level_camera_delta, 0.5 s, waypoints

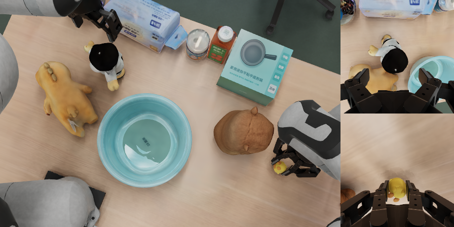R 303 973 49, -30 90 -31, 67 -2 -74, 29. L -171 765 345, 5 98 -17, 89 -12 -45, 85. Camera 1008, 0 98 19, 100 0 0

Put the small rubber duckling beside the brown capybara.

R504506511501500499471 L500500500500500500501
